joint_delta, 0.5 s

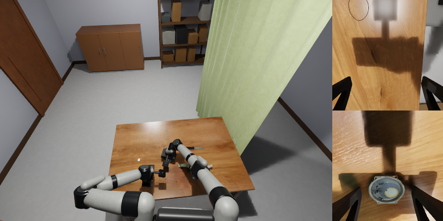R joints -50 -16 -47 -28 -68 -42 -61, 505 59 13, 0 0 -100, 24 97 0, 64. L joints -54 74 -75 -141 -6 58 -57, 299 185 125, -2 0 -100, -100 -1 2, 89. Camera -118 49 1195, 70 3 -71, 3 -100 -1

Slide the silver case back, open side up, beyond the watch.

R506501510494487493496488 L500495502503500501498500
